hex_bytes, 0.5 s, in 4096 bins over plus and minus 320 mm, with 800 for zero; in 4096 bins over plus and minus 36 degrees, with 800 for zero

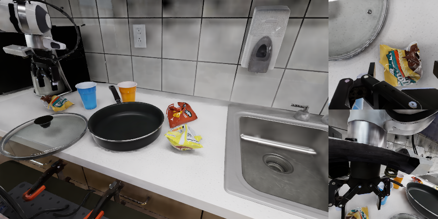R -511 257 673, -7 99 -11, -90 -1 44, 87. Camera 370, 1 46 89, 100 -1 0

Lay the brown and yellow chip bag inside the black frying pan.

7ED81A80080B804812011
